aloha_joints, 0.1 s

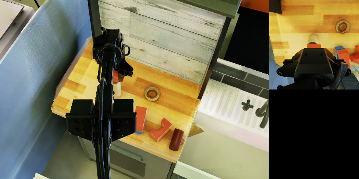R joints 25 28 -4 2 65 23, 353 161 124, 0 1 -100, 1 -100 -1, 29. Camera -35 -73 912, 41 19 -89, 42 -91 0
[0.432, 0.497, -0.064, 0.028, 1.126, 0.397, 0.56]

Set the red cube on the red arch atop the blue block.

[0.374, 0.386, 0.089, 0.030, 1.075, 0.293, 0.00]
